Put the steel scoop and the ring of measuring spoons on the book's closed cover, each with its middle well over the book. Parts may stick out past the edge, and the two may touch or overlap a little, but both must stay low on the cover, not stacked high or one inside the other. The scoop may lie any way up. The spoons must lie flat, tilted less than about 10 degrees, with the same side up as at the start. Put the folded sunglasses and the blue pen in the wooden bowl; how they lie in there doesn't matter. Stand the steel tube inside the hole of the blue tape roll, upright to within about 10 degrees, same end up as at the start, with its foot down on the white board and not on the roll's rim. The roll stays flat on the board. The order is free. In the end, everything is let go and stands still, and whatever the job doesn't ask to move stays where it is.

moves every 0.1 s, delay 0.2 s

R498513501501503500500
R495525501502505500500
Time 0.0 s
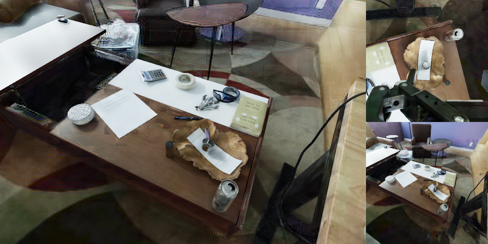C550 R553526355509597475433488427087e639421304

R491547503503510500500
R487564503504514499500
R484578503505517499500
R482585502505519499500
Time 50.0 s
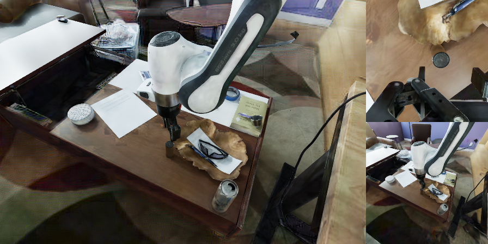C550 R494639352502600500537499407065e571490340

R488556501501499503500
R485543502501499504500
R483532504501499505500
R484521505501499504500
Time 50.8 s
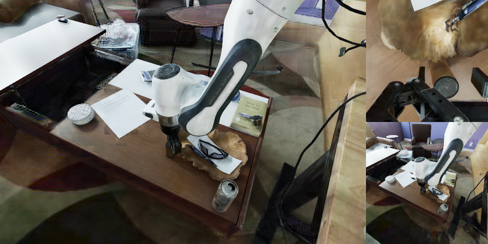C550 R495660352503600499535498406065e569508339

R490506501501498503500
R493506500501498503500
R495505500
R498503501
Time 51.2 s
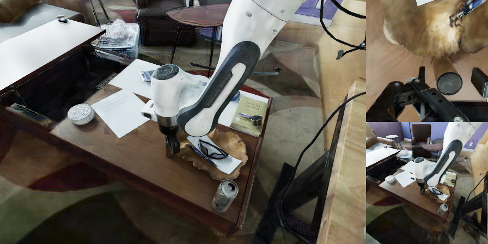C550 R493660352502600500536499407065e569509338

hold
hold
hold
hold
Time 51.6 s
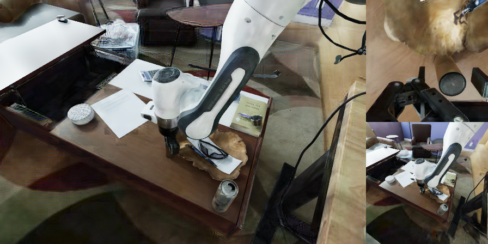C550 R492661352500600501538501407065e569511338

R501499499
hold
hold
hold
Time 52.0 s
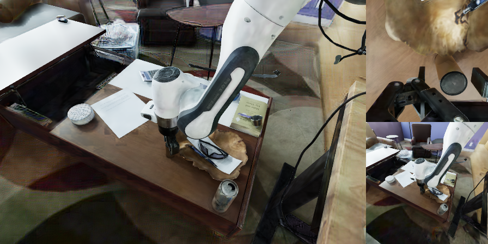C550 R492661353500600500537500407065e569511338

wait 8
R501499499500500499460
R501499499500500499460
R501499499500500499460
R501499499500500499460
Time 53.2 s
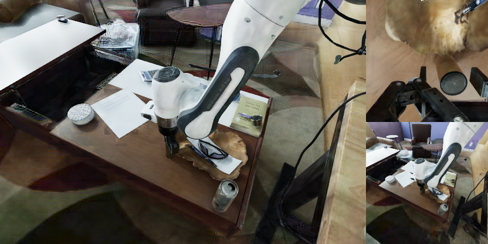C550 R492661352500600500537500407057e569511338

R501499500500500499460
R501499500500500499466
R501499500500500499467
R501499500500500499467
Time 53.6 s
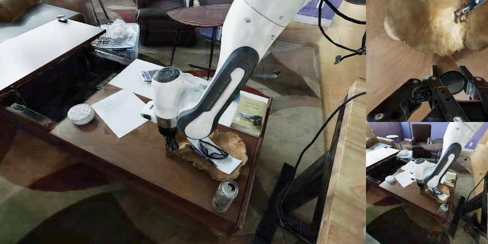C550 R492661352500600500537500407033e569511338

R501499500500500499467
hold
hold
hold
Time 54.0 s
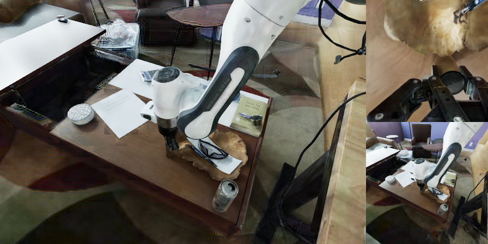C550 R492661352500600500537500407032e569511338

hold
R499493500
R499486500
R500473500
R501463499
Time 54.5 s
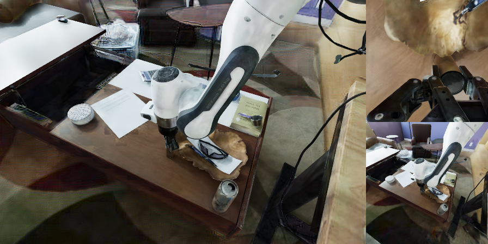C550 R492661352500600500537500407032e569510338

R503454499
R505449499
R507462498
R508476498
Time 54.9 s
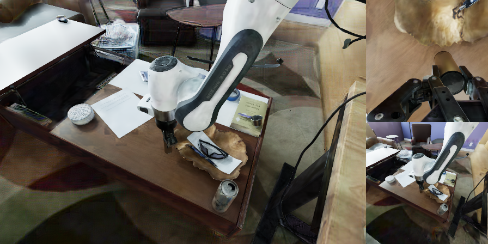C550 R490652353500600501538501408032e569502338

R509490498
R508498497
R505501498
R502500499
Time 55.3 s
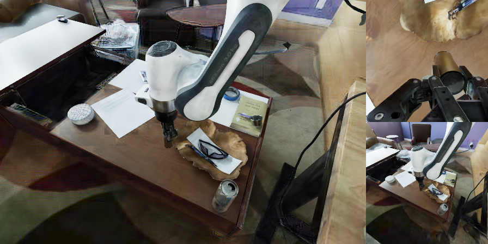C550 R491644353501600501539501408032e569494338

hold
R498498501
R498499501
hold
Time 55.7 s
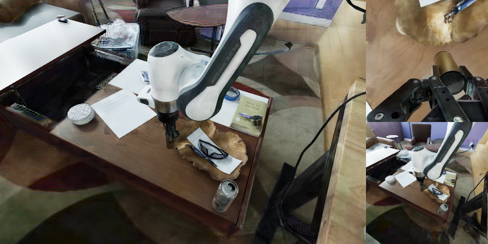C550 R493644352501600500538499407032e569494339

hold
hold
hold
hold
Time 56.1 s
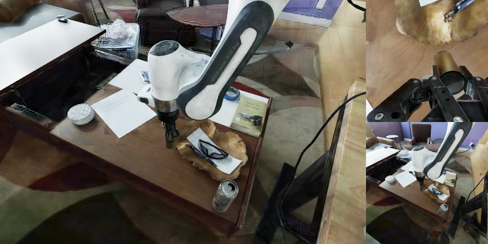C550 R492644352501600500537499407032e570493339

hold
hold
R506493508500498500490
R513485516500496500490
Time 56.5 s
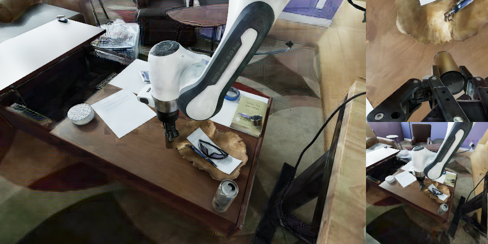C550 R492644352500600500537500407032e570493339

R527483532500494500490
R539483545499491500490
R550488556499490500490
R556492561499489500490
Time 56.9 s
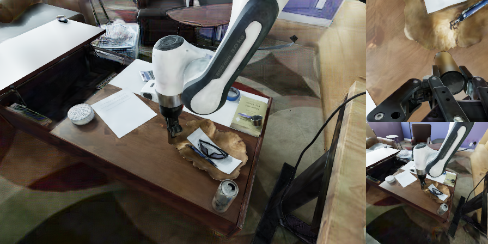C550 R496641358500600501539501408032e572490342

R558495562499488500490
R557496561499487500490
R555496560499487500490
R553496559499487500490
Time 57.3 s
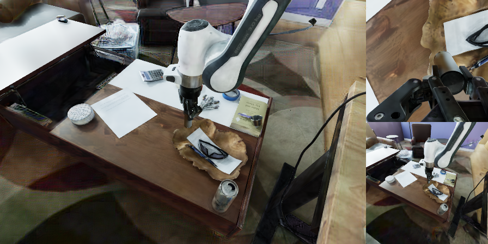C550 R512640378500600501547501412032e581486353

R551496559499487501490
R550497559499487501490
R550497560499487501490
R550498561499487501490
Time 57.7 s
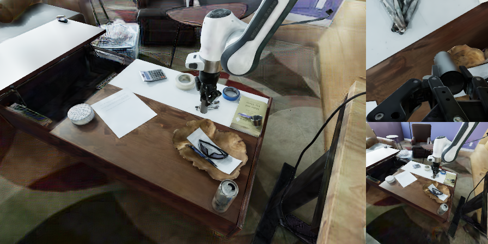C550 R530639398501600501557500418032e592484364

R549499562499487500490
R549500564499487500490
R548501566499487500490
R547504567498487499490
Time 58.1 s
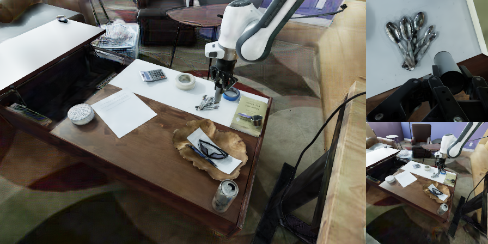C550 R548638417500600501566501424032e605484372

R546511566498487499490
R544517565498487500490
R531535551498490500490
R520550538498493500490
